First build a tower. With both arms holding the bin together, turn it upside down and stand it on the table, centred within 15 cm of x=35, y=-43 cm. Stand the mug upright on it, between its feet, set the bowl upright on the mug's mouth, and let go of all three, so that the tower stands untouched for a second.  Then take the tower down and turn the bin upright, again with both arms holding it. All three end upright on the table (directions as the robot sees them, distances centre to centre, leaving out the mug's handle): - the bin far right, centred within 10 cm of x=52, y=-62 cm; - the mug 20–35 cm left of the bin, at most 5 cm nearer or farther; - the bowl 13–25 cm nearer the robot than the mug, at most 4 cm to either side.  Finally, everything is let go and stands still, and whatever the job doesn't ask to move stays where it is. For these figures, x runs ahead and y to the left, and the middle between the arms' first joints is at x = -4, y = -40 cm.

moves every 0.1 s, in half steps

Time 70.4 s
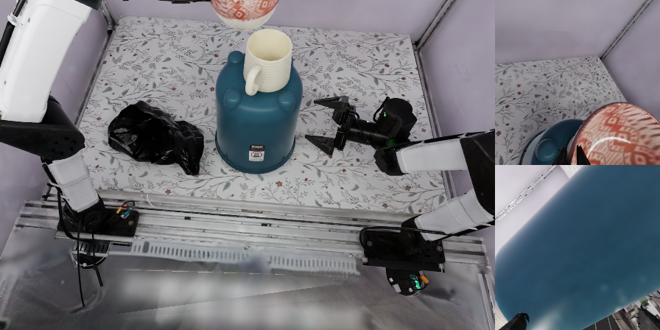C565 R540654356407510535488581442094 L487581378560551562580463453007

L411464494508512497494
L413472492508516499494
L437458482510516493494
L449466489512516493494
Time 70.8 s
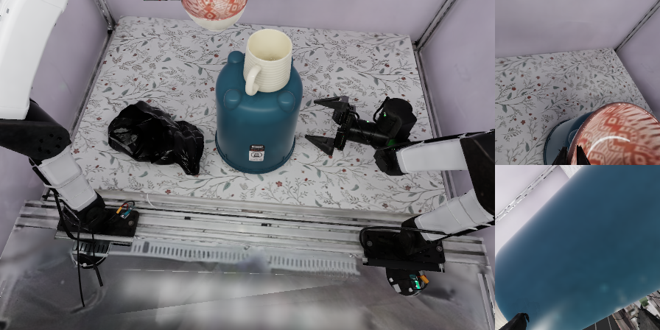C565 R540654356407510535488581442094 L475585383556557560583467455007

L458480495512516493494
L454494505510518495494
L462474506515514489494
L469466512521514485494
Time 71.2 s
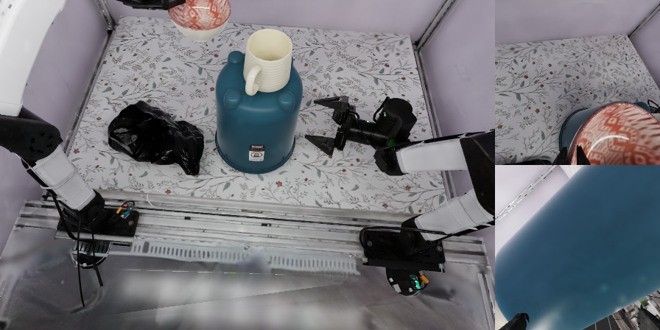C565 R540654356407510535488581442094 L466596388552565555585470456007

L477470510523516482494
L475476516523518482494
L481460511525516482494
L485466517525514482494
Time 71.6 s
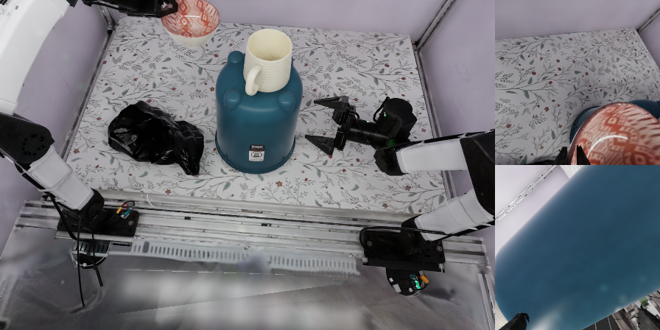C565 R540654356407510535488581442094 L460605393552567554585470456007

L493474516525516482494
L489490521523516482494
L491476515525514482494
L495474516527514482494
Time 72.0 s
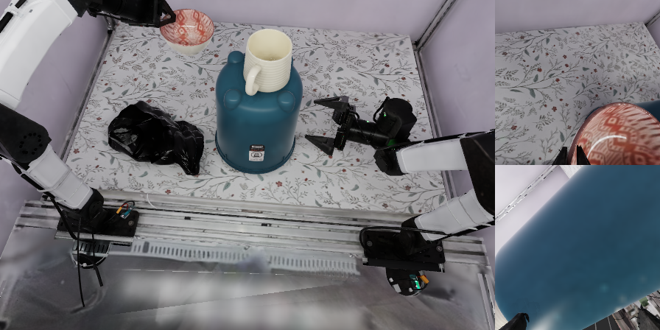C565 R540654356407510535488581442094 L456615398552568552584469456007

L505476514527516482494
L507486516527516482494
L505476512525514482494
L509480513525512482494
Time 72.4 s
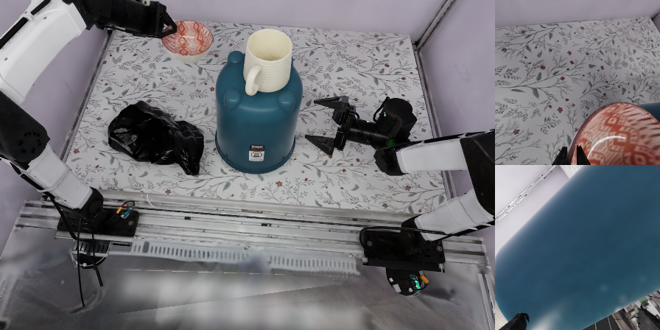C565 R540654356407510535488581442094 L454625401553568551584469455007

L515484517527514482494
L519502521525514482494
L517488515523512484494
L519490519523512484494
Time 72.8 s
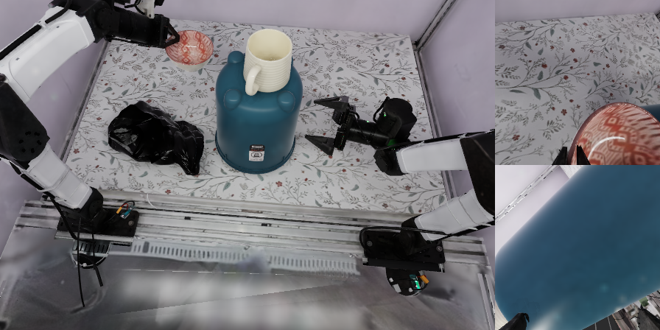C565 R540654356407510535488581442094 L454634403553568551583469453007

L524500525523512484494
L524524527521512485494
L521516521517510485494
L523514521519510485494
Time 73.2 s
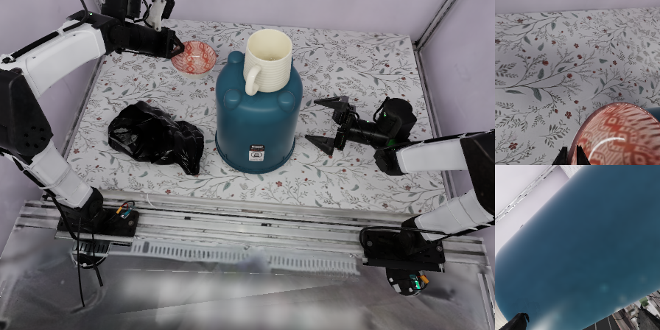C565 R540654356407510535488581442094 L455645406554568550583470453007

L525506522521510485494
L530514524523510484494
L527504520519512485494
L531512518519512485494
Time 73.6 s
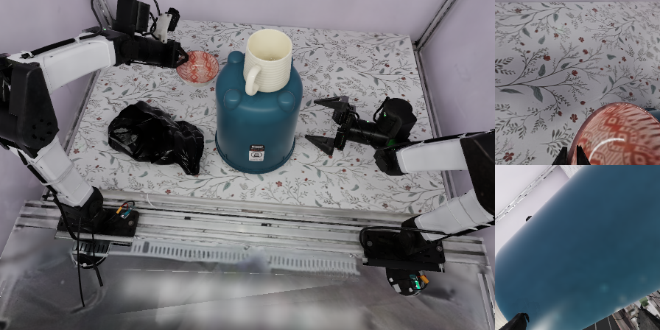C565 R540654356407510535488581442094 L456656408554567550583470452007

L533510518519512485494
L537514516521512485494
L535528514517512485494
L537532512517512485494
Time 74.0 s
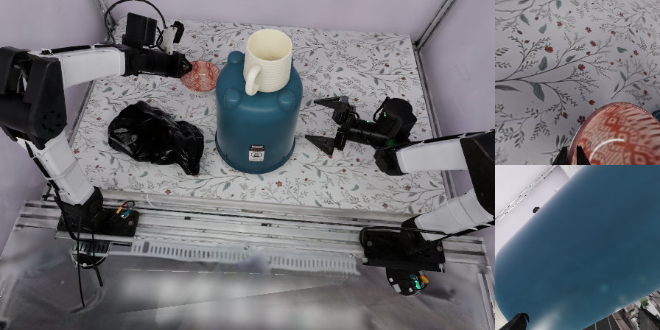C565 R540654356407510535488581442094 L457668410554568550583469453007

L537508510519512485494
L535500508521510485494
L531490508521510485494
L527478510521510485494
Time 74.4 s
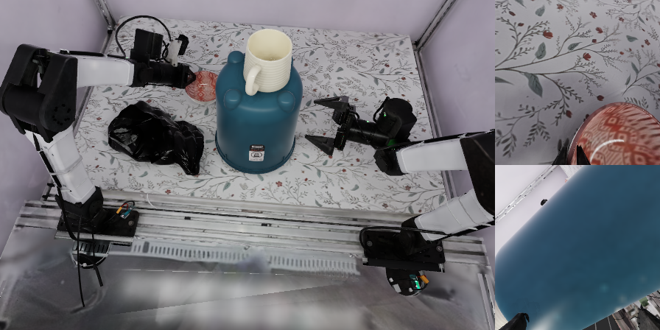C565 R540654356407510535488581442094 L458678410555567550582469452007

L525482510517510485494
L525480508517508487494
L524472506517508487494
L518480499511508489494
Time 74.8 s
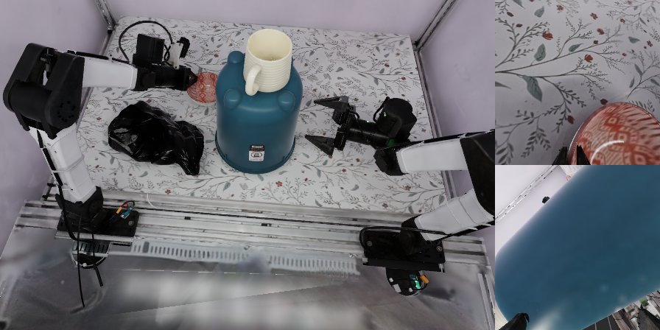C565 R540654356407510535488581442094 L459680411556565552581470451007

L514486493505508492494
L509492489502506494494
L507498486500506496494
L505502484498506496494
L503508482496506498494
L501512480494504498494
L501512480494504498494
L501512480494504498494
L501512480494506498494
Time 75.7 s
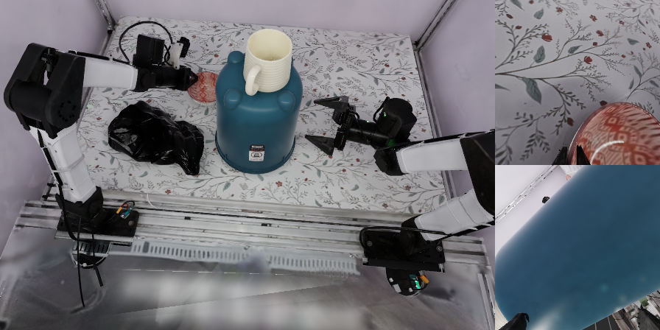C565 R540654356407510535488581442094 L459680412556564552581469450007

L501512480494506498494
L501510480494506498494
L503510480494506500494
L501508484496504502494
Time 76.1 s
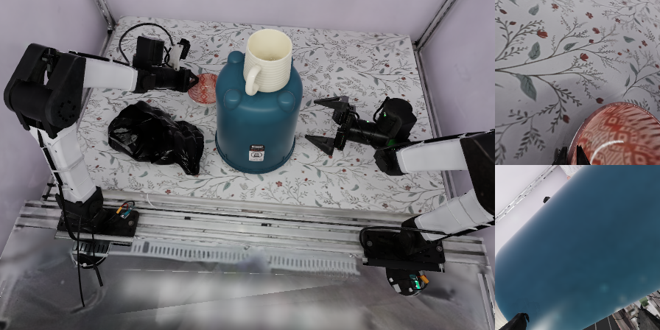C565 R540654356407510535488581442094 L460680410558563551580467449007

L499506488
L495506490
L495506492
L495506492
